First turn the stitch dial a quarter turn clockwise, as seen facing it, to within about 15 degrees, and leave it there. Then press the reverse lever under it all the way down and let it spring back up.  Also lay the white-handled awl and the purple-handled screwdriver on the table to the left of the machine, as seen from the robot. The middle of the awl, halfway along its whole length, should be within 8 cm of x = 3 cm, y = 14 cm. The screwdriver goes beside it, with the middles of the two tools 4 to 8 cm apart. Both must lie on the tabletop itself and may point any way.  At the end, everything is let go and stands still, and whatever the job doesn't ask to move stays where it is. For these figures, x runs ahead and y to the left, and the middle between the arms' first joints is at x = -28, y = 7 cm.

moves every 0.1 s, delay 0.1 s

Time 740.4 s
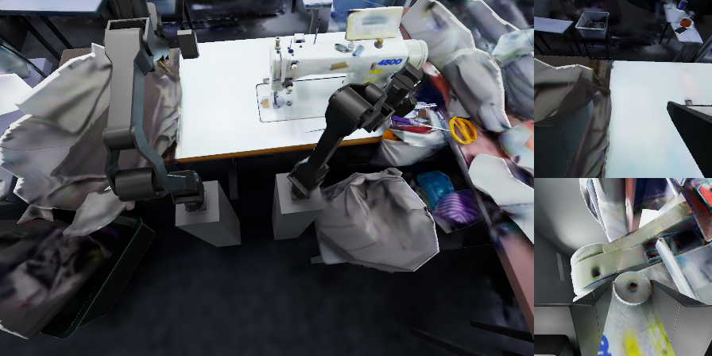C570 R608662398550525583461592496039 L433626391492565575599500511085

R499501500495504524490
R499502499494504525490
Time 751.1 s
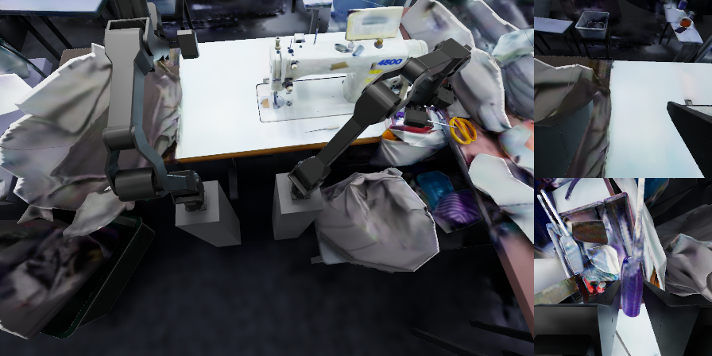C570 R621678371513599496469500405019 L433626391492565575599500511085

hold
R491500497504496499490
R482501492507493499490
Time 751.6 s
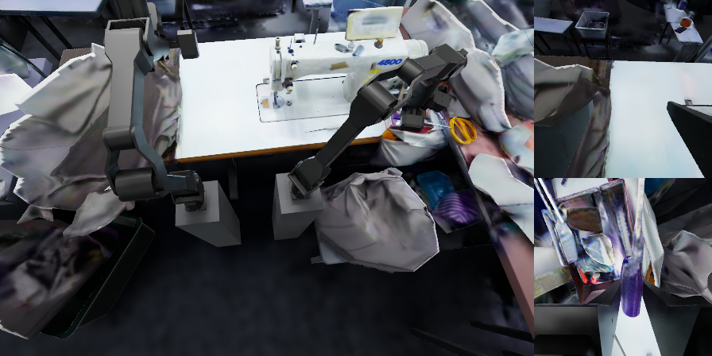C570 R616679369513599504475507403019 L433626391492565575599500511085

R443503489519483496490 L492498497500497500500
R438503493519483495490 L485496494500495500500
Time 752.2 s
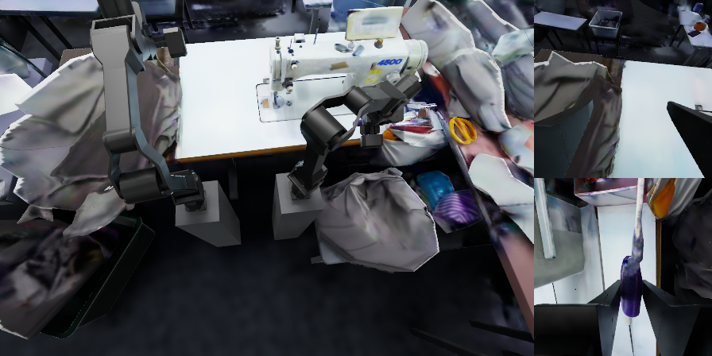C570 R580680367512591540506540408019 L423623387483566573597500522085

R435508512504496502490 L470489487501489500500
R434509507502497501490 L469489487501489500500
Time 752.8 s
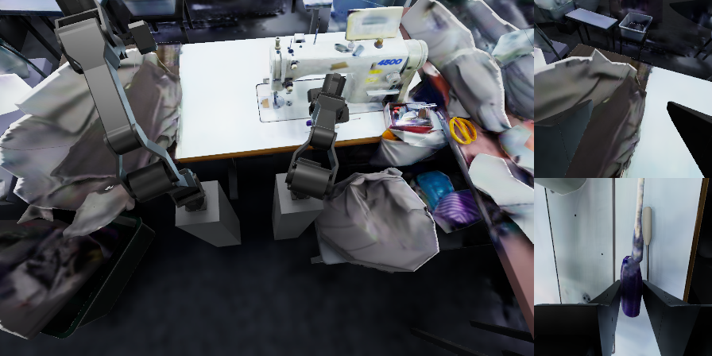C570 R541685370508589545512544411019 L406618380467565568590500543085

R434504494500492501490 L495498498
R433503493500492501490
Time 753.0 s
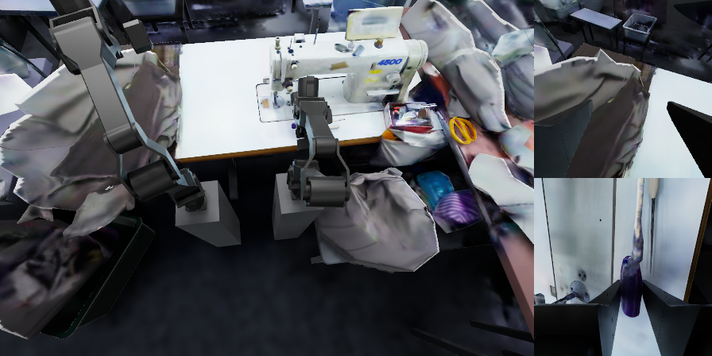C570 R528687369506589546516544412019 L404617379465565567589500545085

R433502492499491501490
R433500492499491500490
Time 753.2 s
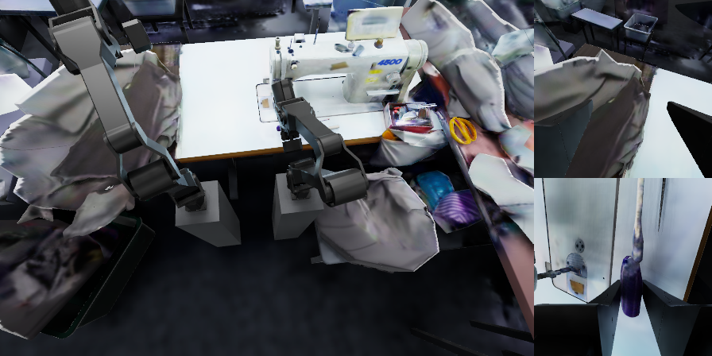C570 R515687367503589545522544413019 L403617379465565567589500546085

R434500492496490498490
R433500492494489497490
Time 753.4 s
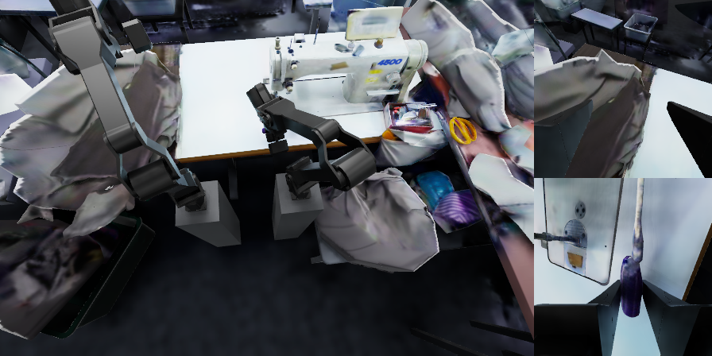C570 R502688365500590544528542414019 L404617379465565567589500546085

R434500492490488495490
R434499491487487493490
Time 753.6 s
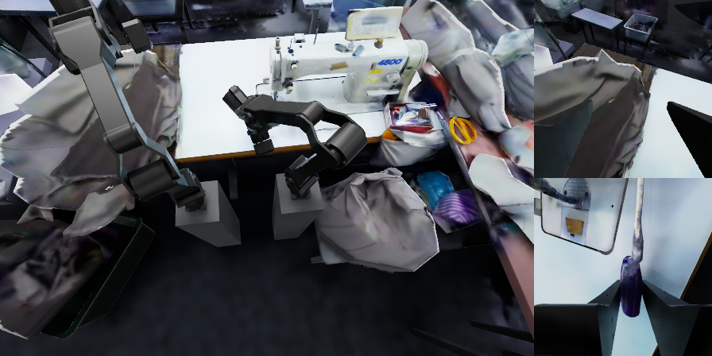C570 R492688364500591541534539414019 L404617379465565567589500546085

R435500490484487492490
R435500491482486491490
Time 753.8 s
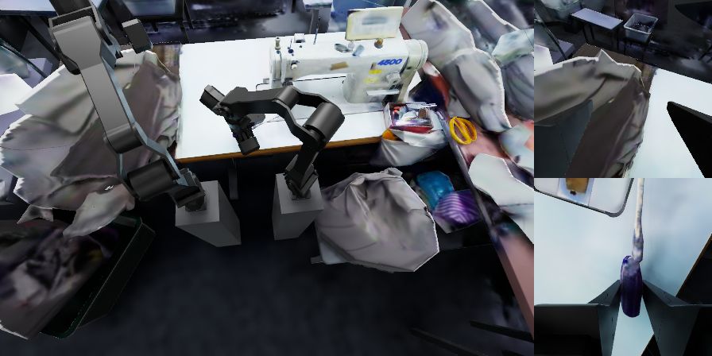C570 R476688362502595531545527415019 L404617379465565567589500546085

R444501492484488491490
R453502493486491492490
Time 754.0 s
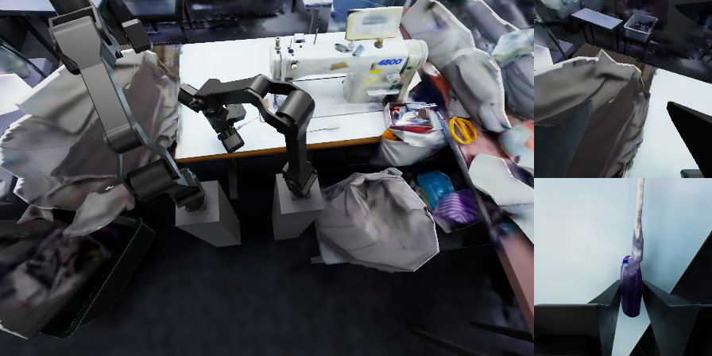C570 R463688360506598519554513417019 L404617379465565567589500546085

R471509495491495495490
R484516497495497497490
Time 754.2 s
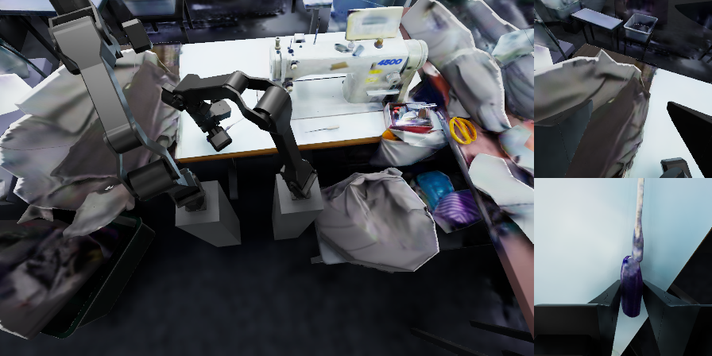C570 R455689359510599511559503419019 L404617379465565567589500546085

R494517499
R497513501
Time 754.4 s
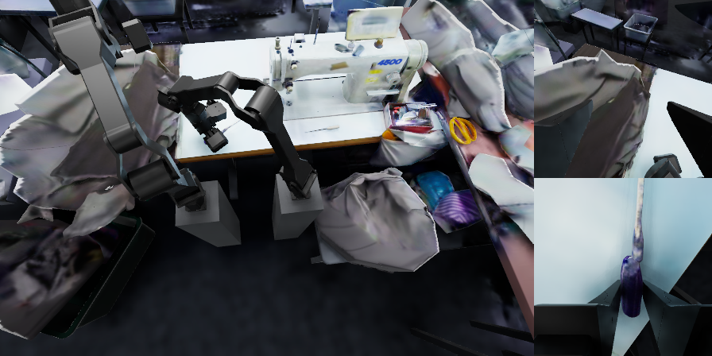C570 R453692358512599508560500420019 L404617379465565567589500546085

R500507500
R501502500
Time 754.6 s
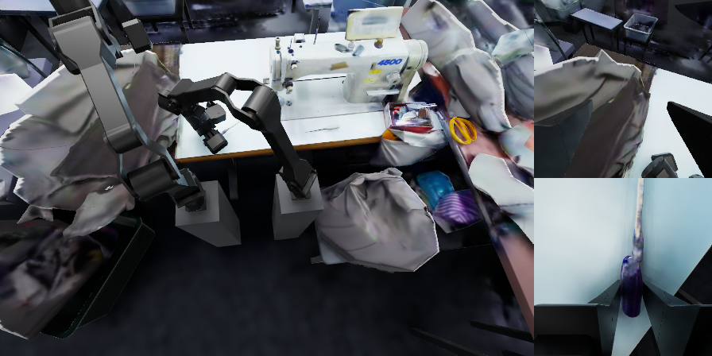C570 R452694358512599508560500420019 L404617379465565567589500546085

R500500500500500500520
R500500500500500500520
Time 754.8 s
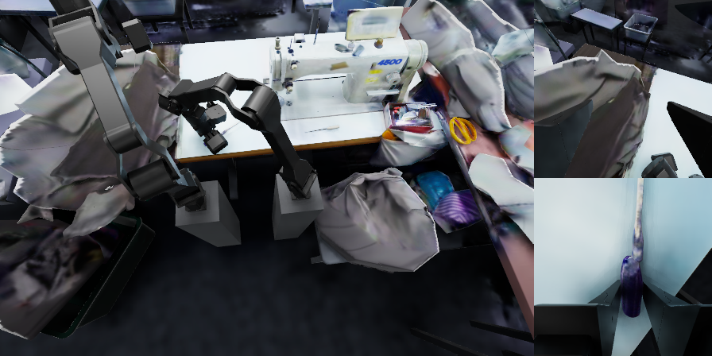C570 R452695358512599509560500420019 L404617379465565567589500546085

R500501499500500500516
hold
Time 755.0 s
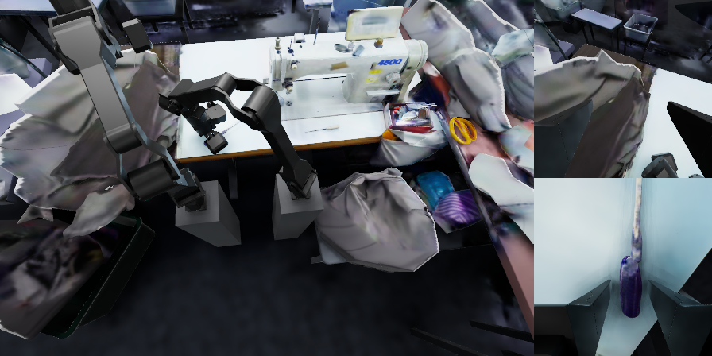C570 R452695358512599508560499420040 L404617379465565567589500546085

hold
hold
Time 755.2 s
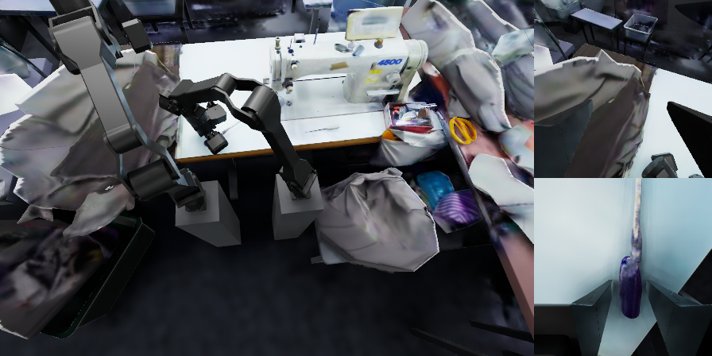C570 R452695358512599508560500420039 L404617379465565567589500546085

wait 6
R501489500
R500477500
R505471499
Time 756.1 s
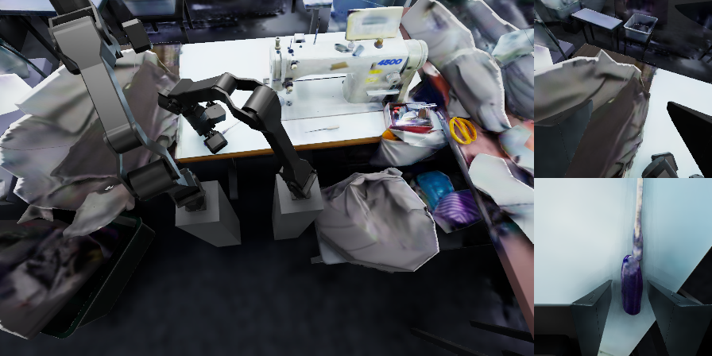C570 R452692358511599509560500420039 L404617379465565567589500546085

R510470498500499500500
R520480497500497501500
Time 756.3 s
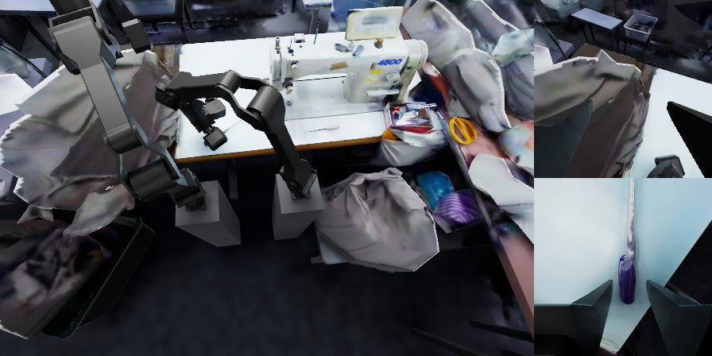C570 R454686358512599508560500420039 L404617379465565567589500546085

R529490495500495501500
R544499493500494500500
